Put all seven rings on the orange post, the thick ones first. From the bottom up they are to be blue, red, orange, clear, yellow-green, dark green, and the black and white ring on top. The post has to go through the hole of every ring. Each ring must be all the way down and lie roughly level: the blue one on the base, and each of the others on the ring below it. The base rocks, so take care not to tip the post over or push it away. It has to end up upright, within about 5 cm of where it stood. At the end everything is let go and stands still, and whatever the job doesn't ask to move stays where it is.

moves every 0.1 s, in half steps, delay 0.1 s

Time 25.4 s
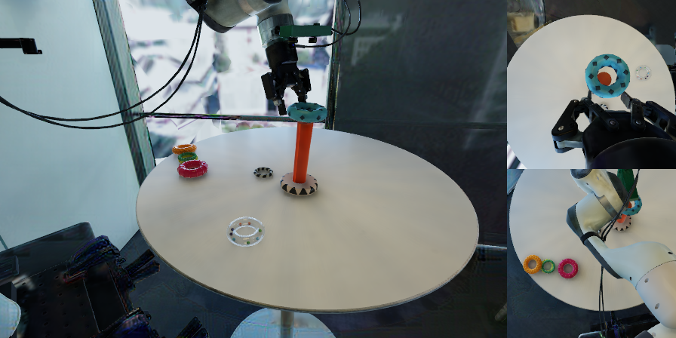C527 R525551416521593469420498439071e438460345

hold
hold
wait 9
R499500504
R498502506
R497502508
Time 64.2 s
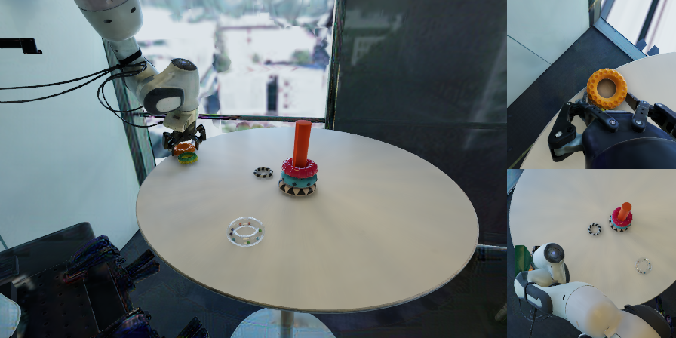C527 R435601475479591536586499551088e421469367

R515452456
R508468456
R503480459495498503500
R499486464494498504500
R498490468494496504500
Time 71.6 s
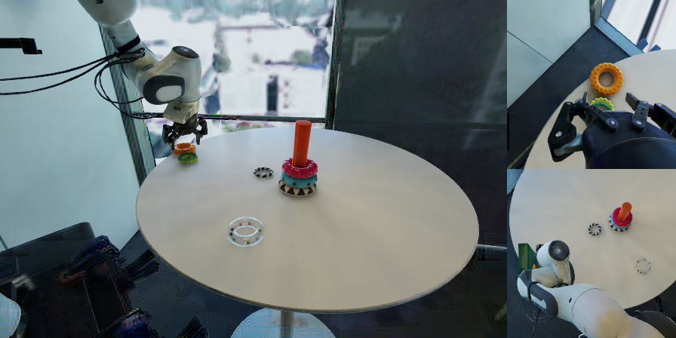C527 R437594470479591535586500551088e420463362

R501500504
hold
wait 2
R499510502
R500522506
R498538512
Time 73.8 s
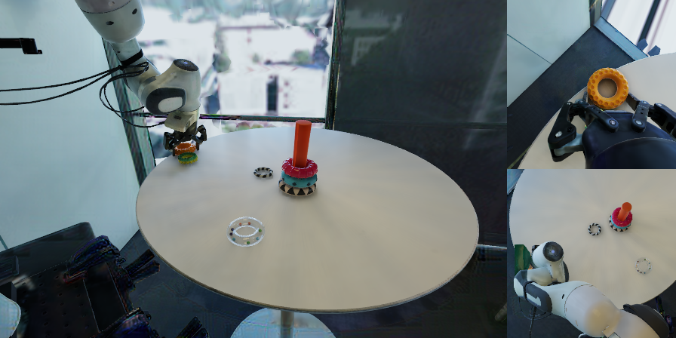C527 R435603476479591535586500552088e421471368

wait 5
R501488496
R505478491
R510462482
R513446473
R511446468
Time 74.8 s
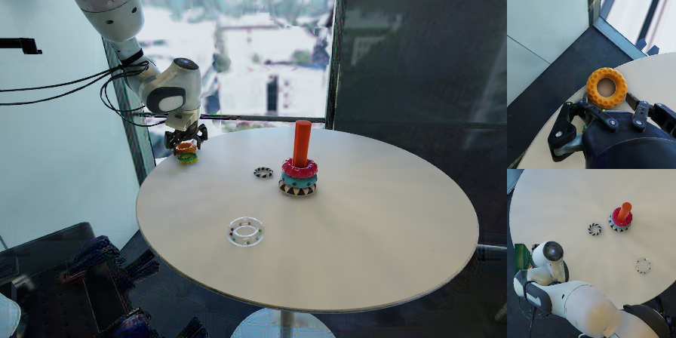C527 R436602476480591536586499551088e420470368

R507454460
R501468460
R496480463496498505500
R492488468496498505500
R491490472496498505500
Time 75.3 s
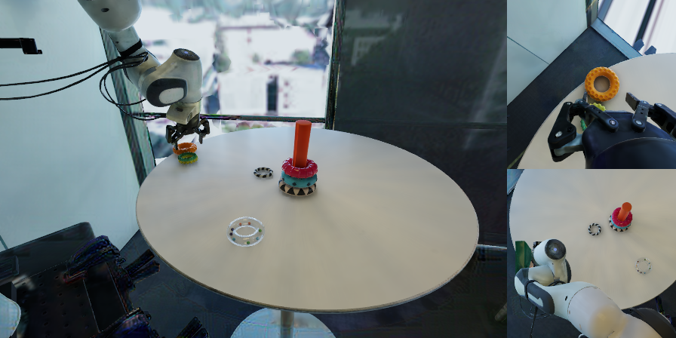C527 R439596475481591537586498550088e420466365

R490490473496498505500
R491488476498498506500
R494488481
R494488485
R494492494
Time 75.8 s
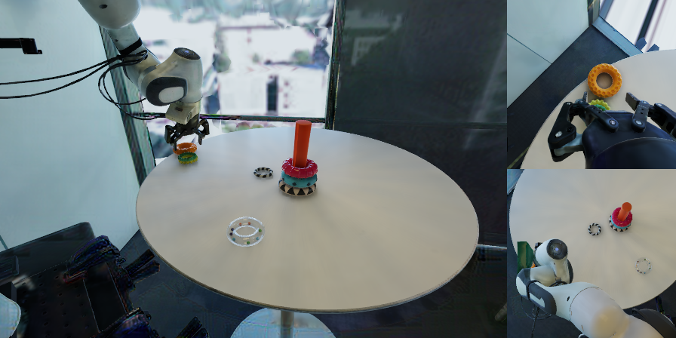C527 R438595472480591535586500550088e420465364

R494496500
R495500503
R496504505
R501504504
R503504505
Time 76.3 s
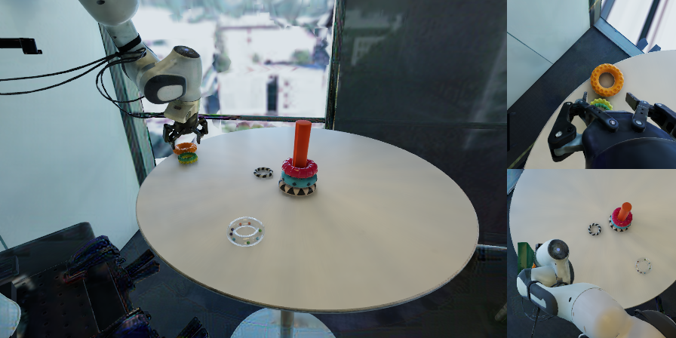C527 R437594471478591535586501551088e420463362

R503504505
R503504505
R503504505
R503504505
R503504505
R503504505
R503504505
R503502505
R503502505
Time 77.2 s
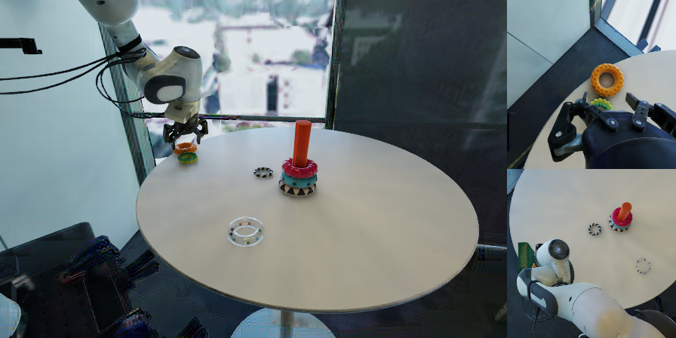C527 R437594471478591535586501551088e420464362

R503500505
R503500505
R501500504
hold
hold
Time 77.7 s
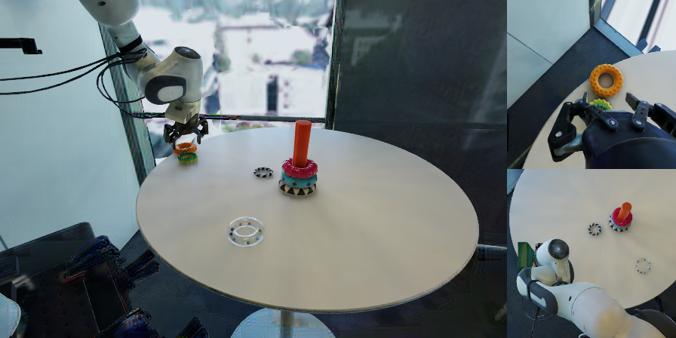C527 R438594471478591536586500551088e421464363

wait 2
R499510502
R501522504
R501538511
R499548515
R497544522
R493534527
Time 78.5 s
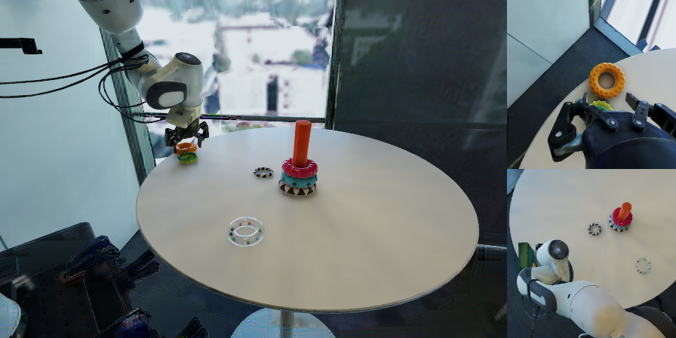C527 R438598472478591536586500551088e421466364

R491520528
R489510526
R492502518
R494500511
R498500506
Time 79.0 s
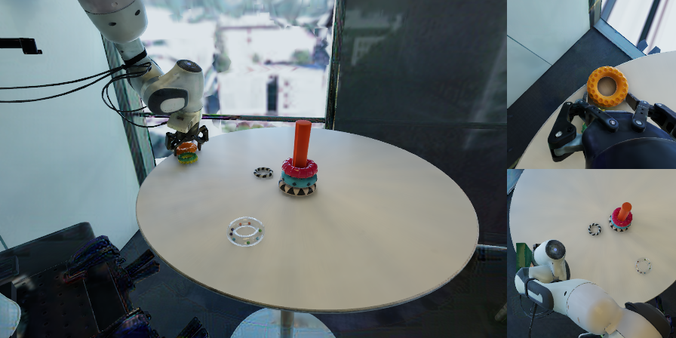C527 R436603476478590536586501551088e422471368

hold
hold
hold
hold
hold
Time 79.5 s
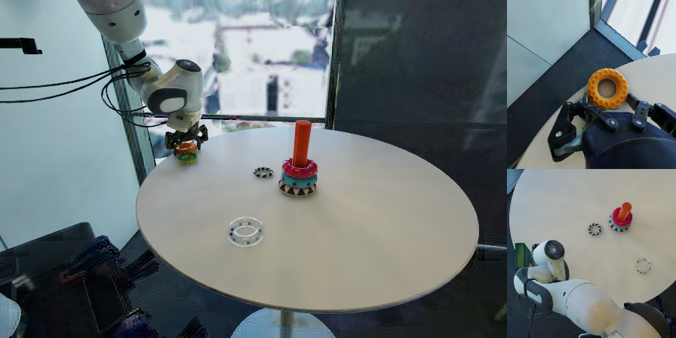C527 R435602477478590537586500552088e422471368

R503502497
hold
hold
hold
hold
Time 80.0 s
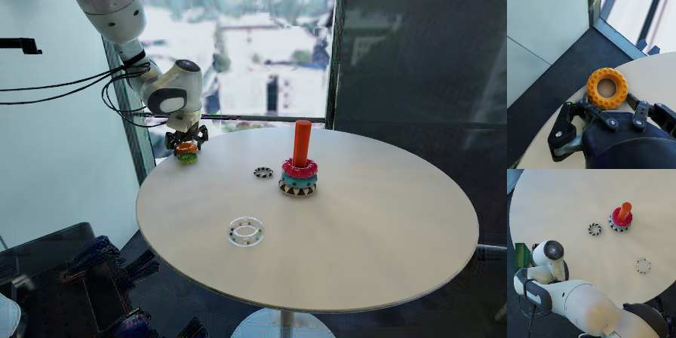C527 R436603477479591536586500551088e421471368

hold
hold
R501490492498506499500
R503482486498514499500
R497478482498538499500
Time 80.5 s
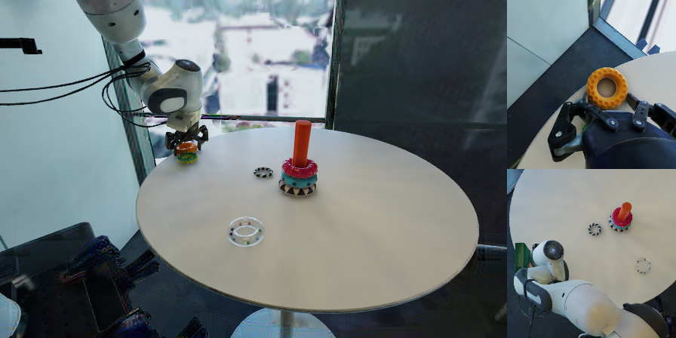C527 R436603477479591536587501549088e420471368

R492472480501560498500
R482476479501576498500
R474482477500584500500
R475490479500574500500
R482498484502564501500
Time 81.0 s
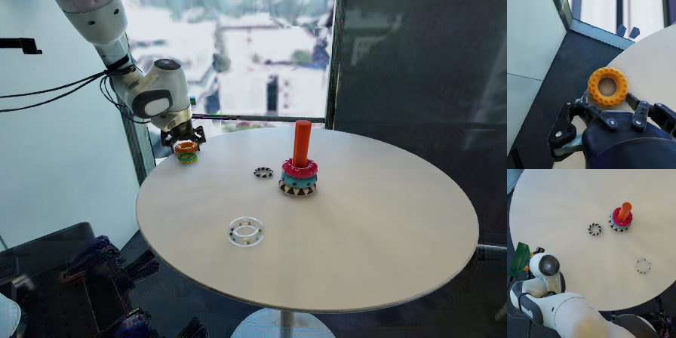C527 R435602477495591541599500513088e411469370

R494502487502544501500
R503506491501532503500
R509508491499520502500
R511506491499512502500
R509504492502508501500
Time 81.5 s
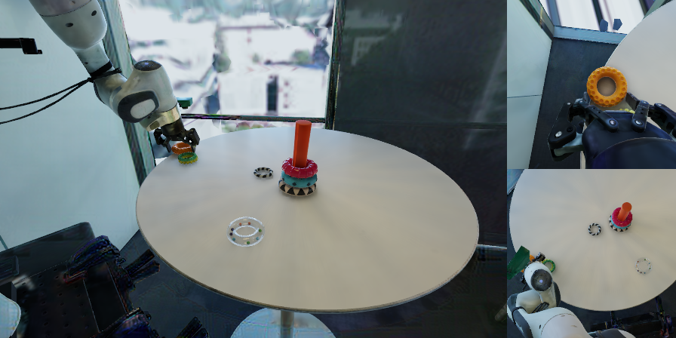C527 R433602477505591541599499490088e401469372

R504504495
R504502495
R504504495
R501502496
R499502496
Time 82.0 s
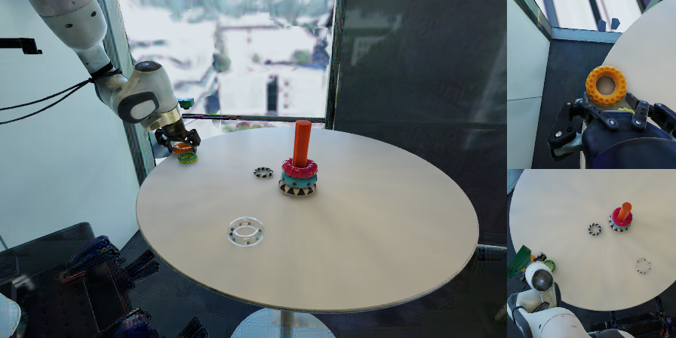C527 R434602476506591541599500487088e401470373

hold
hold
hold
hold
hold
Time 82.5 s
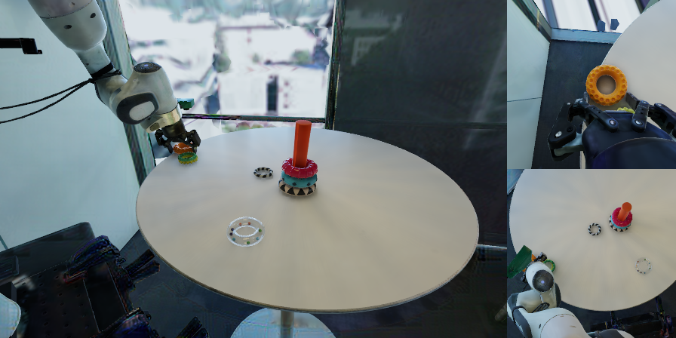C527 R434603476506591541599500486088e401470373

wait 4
R501498503
R500498506
R501498509
R500498513
R500498513
R500498513
R501498511
R501498511
R501500509
R500502506
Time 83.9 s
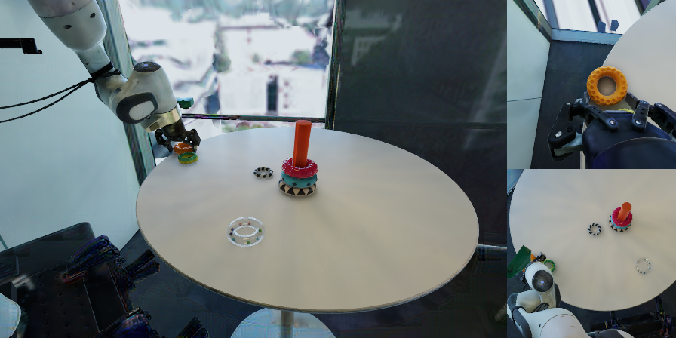C527 R433602477506591542599500487088e401470373

R501504503
R502506501
R503506499
R502504501
hold
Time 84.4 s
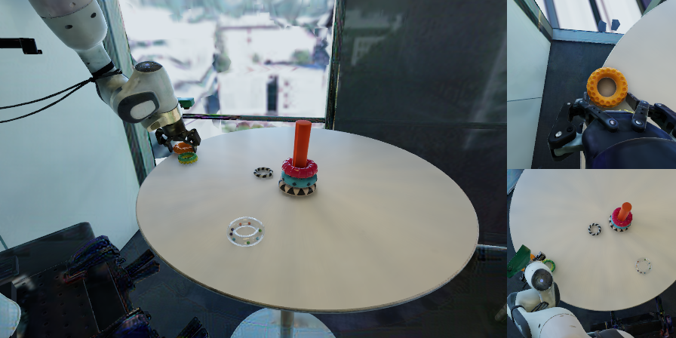C527 R433603478505591541599500487088e401470373

hold
hold
hold
hold
hold
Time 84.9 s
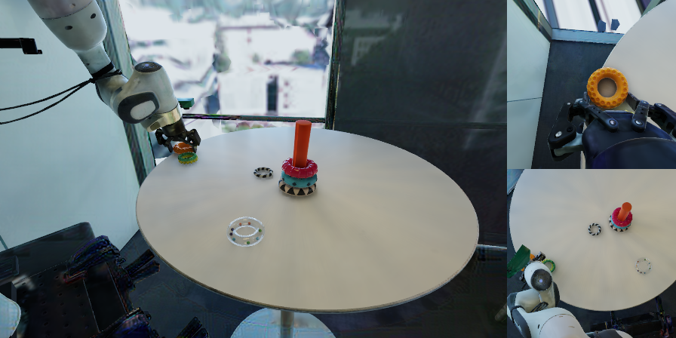C527 R433603478506591541599500487088e400471373

R501500498498498499467
R499500497500498500467
R499500497500500500470
R499504496499500502477
R497504495499500502479
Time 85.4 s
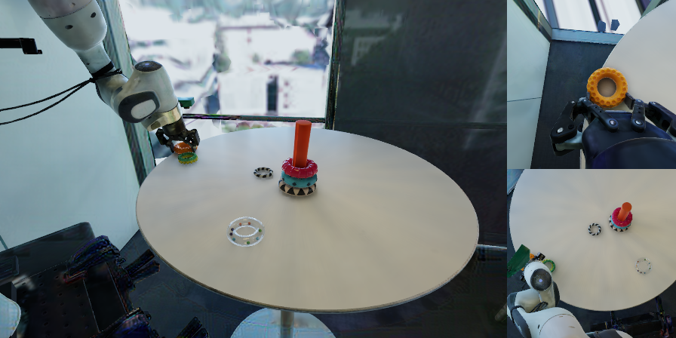C527 R434602478506591541599500487077e400470373

R497504495499500502479
R497504495499500502479
R497504495
R497504495
R499504496
R499504496
R499490496
R499474496
R514444484
R530414472
R566392446
R591380423
R610378404
R616382393
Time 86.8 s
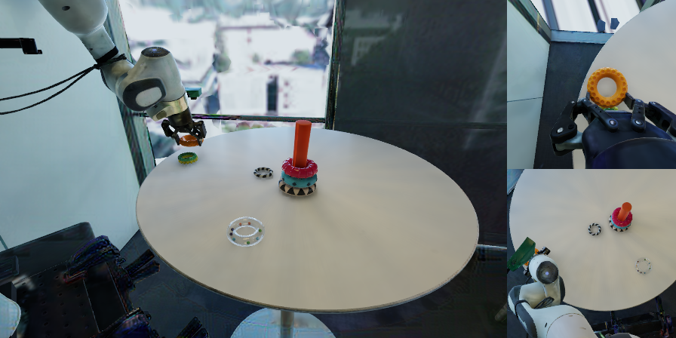C527 R441594474505591541599501485077e402464368

R614386391
R610388391
R607390394503494499490
R604392396503494499490
R606392398503494499490
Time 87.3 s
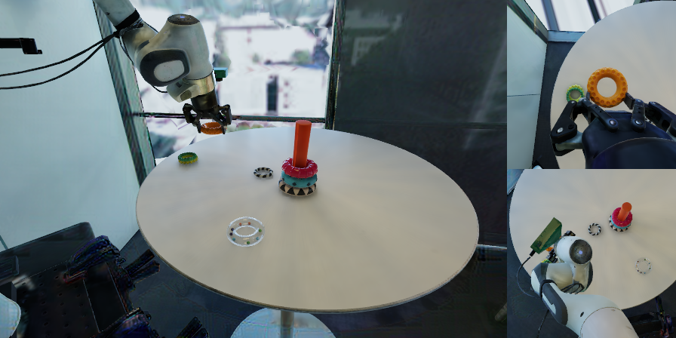C527 R465576457505591541599502484077e410451354

R606394398
R607398399
R609402399503496499490
R611414402
R614424405503496499490
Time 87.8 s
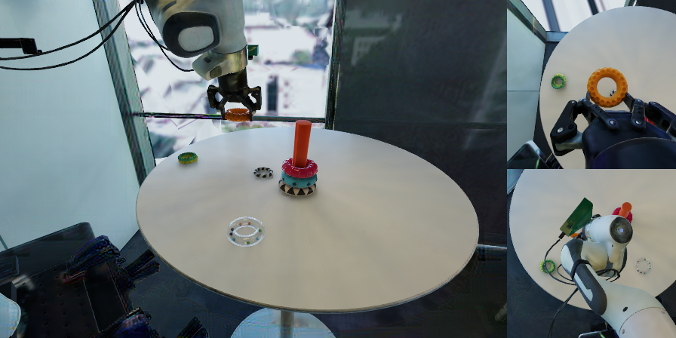C527 R490559436504591541599503484077e414443339

R611438415503494497490
R607450424503494497490
R604462429503494497490
R602470435503494497490
R605480438503496497490
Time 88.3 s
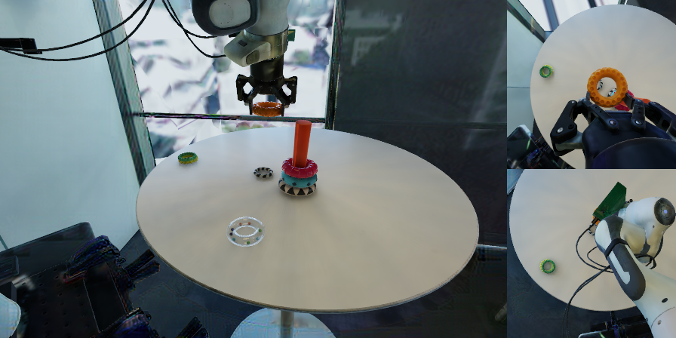C527 R509551418503591541599504484077e419442332

R608488441503496497490
R598496453503496497490
R590500465505496497490
R568498485505496497490
R552494496506496496490
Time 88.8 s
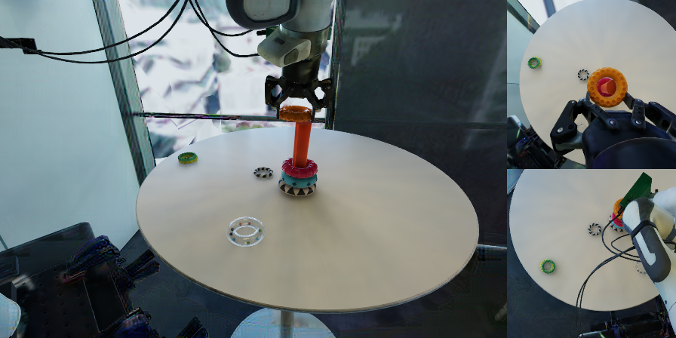C527 R525552405502591541599505484077e424444331

R535490509506496496490
R523486514506496496490
R518484515506496496490
R516484514506498496490
R515484511505498497490
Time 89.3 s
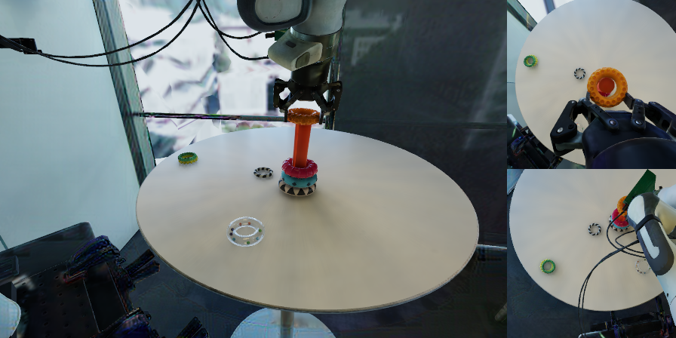C527 R528552403502591541599504485077e427445333

R515484511505498497490
R514488509505498497490
R511492506
R505498504
hold
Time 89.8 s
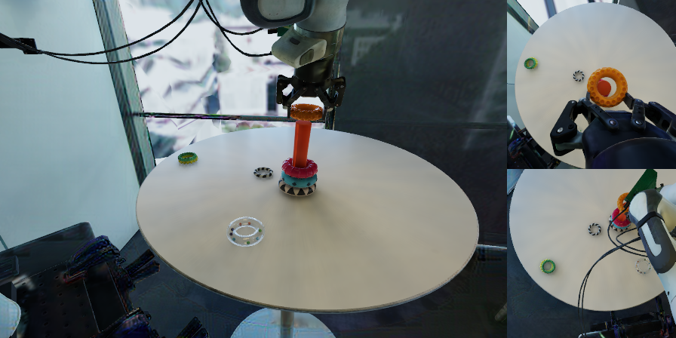C527 R530550405503590543599504486077e427446333

hold
hold
hold
hold
hold
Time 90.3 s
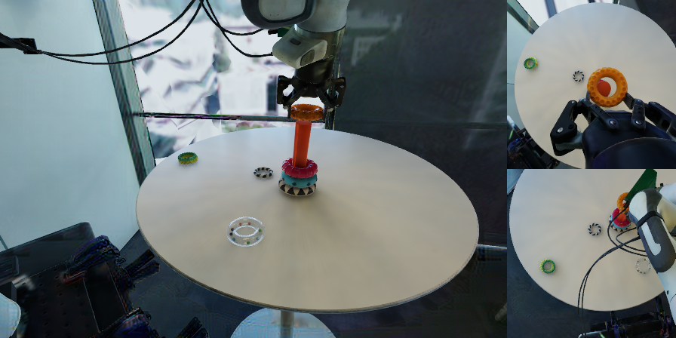C527 R531551405503590543599504486077e428446333

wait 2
R496502499
R496504499
R495506496
R495508496
R493512496
R493516496
R493528496
R493536496
R495544496
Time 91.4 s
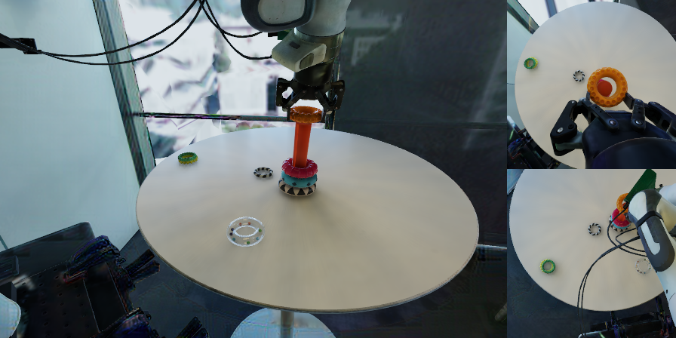C527 R530553405502590543599505486077e428446334

R497546497
R498550499
R497554501
R497564501
R497574501
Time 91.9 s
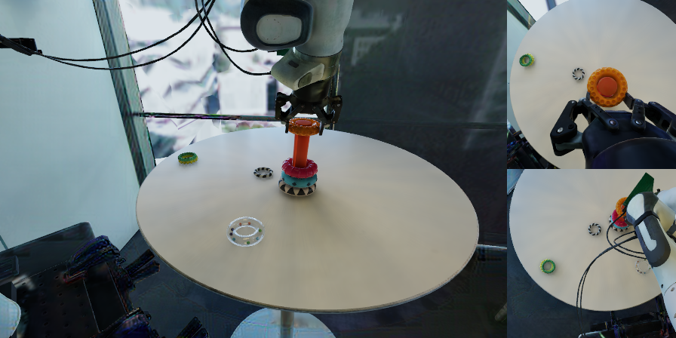C527 R529561405501590543599505486077e430449336

R498580499
R498584499
R501578498
R501572496
R503554497
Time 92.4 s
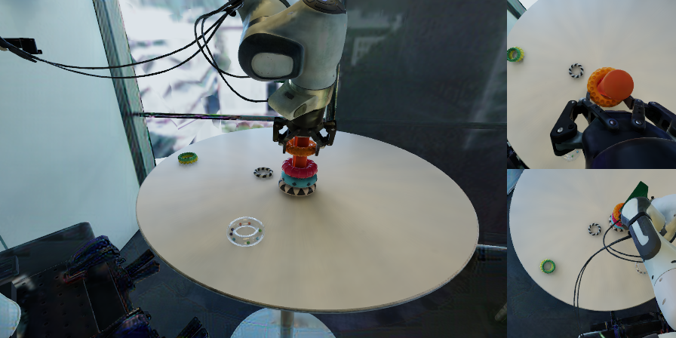C527 R528575405502590543599505486077e434453341

R504538499
R506520500501500496514
R506508502501500496512
R508502503503500497512
R508500503503500497505
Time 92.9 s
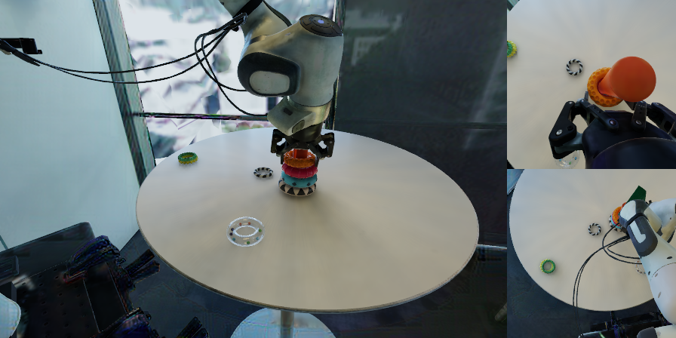C527 R528581405501591542599505486086e436456342

R508502503
R506502500
R504502499
hold
hold
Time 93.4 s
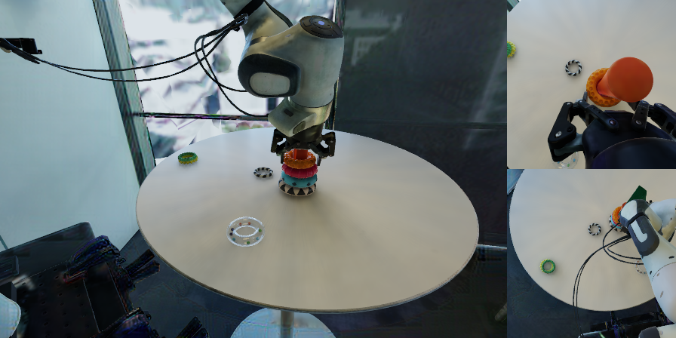C527 R529581405502590543599504486088e437456342

hold
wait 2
R497496484
R496492467
R484488429498494499500
R471484398496488499500
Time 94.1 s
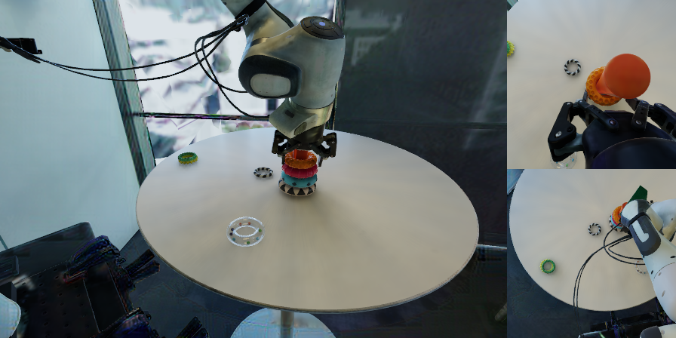C527 R529582404503590543599503487088e437456340

R440498370494462498500
R411510356491438497500
R385526350492418499500
R373534348492408499500
R375536357495408503500
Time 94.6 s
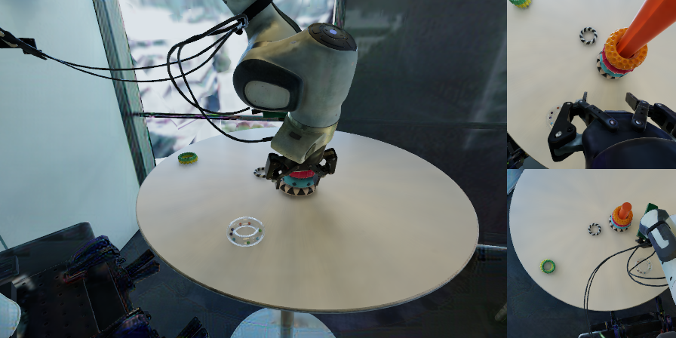C527 R521587382494592539599499517088e437452333

R380534365499412504500
R398524388501426504500
R411518405503436505500
R432506431501454504500
R447498451501466504500
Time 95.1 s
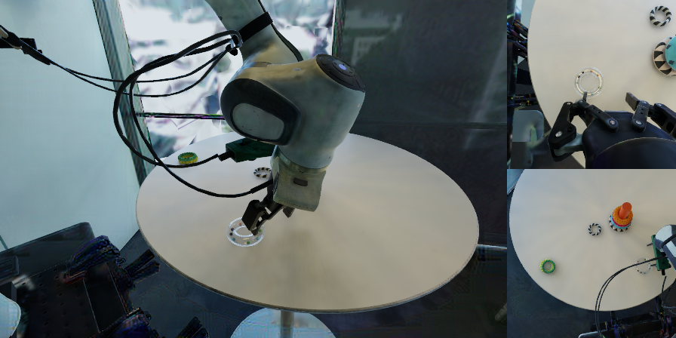C527 R505596360477592532579499561088e438450327

R462490468499480504500
R472484478499488504500
R476482484499492504500
R478480484499494504500
R480482485499496504500
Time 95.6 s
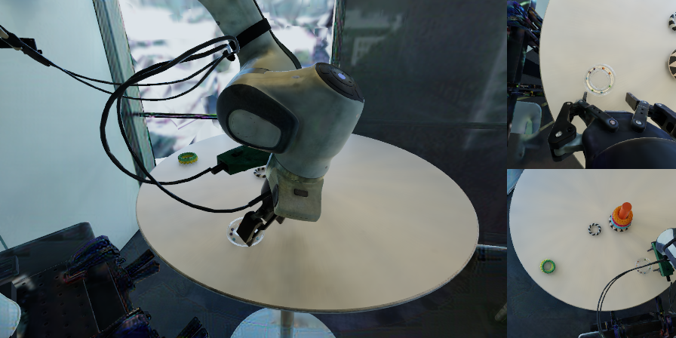C527 R502597357474592530573498568088e438450326

R480482485498496506500
R484484486
R489488488
R494494494
hold
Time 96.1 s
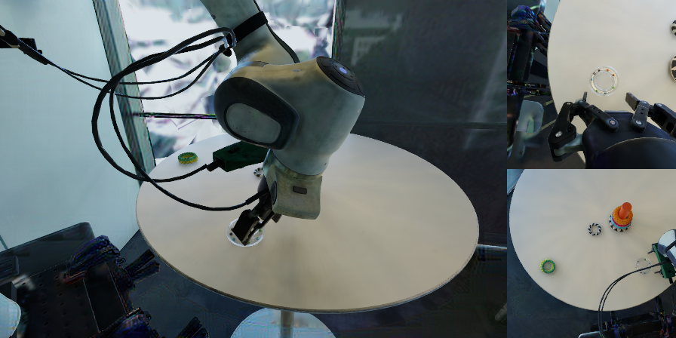C527 R499595355471591530571499571088e437448325

hold
R502504501
R504504501
R503504503
R503504503
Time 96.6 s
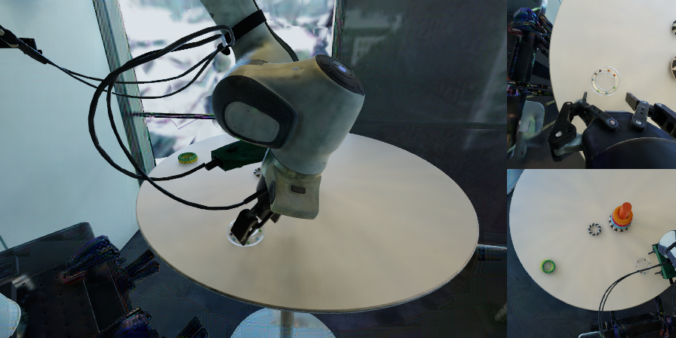C527 R499595355471591530571500570088e436448324

R503504503
R503504503
R503504503
R503504503
R504504501
R504504501
R504504499
R504502499
R504502499
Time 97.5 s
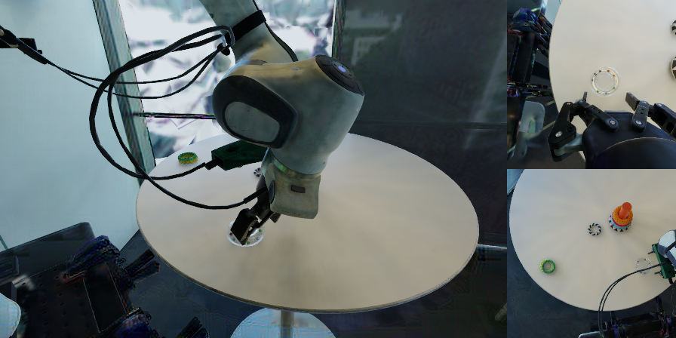C527 R499595355471591529571500570088e436448325

hold
hold
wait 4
R497516503
R494532504
R490544511
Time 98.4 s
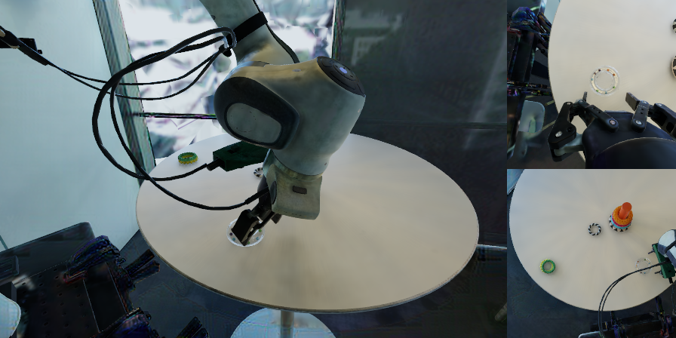C527 R499595355471591529571500570088e437448325

R487550519
R487540527
R487526532504500495500
R493514527504502495500
R497504520506502496500
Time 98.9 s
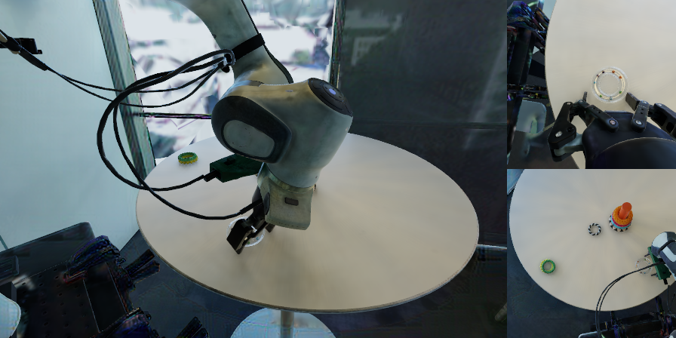C527 R496602357469591527571503571088e440451328

R500502513506502496500
R501502511506504496500
R501502509506504496500
R501502509506504496500
R498502506506502496500
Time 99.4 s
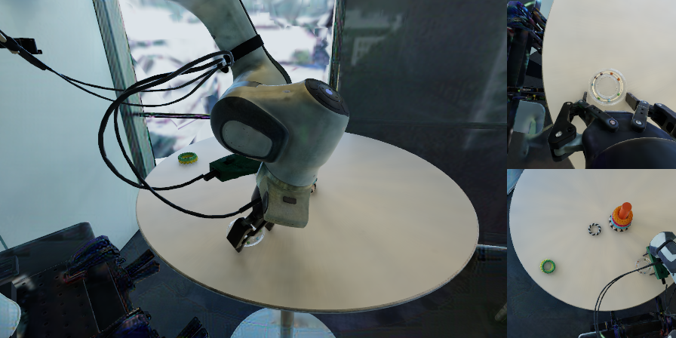C527 R496602358470591527571502570088e439451329

R495500503
R496500499
R497496497
R499494497
R499494497
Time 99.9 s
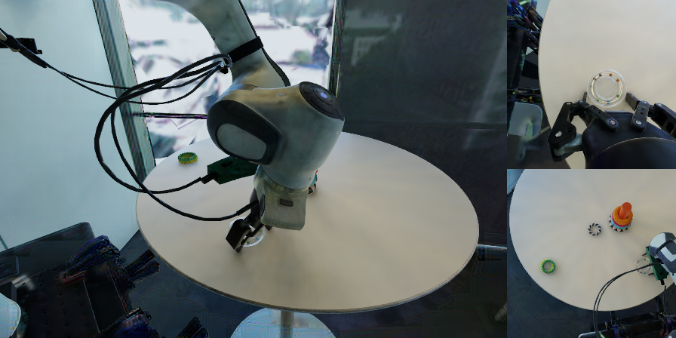C527 R496603359472591529572500570088e440451328

R498496499
R497496501
R497496501
R499496502
R500496500
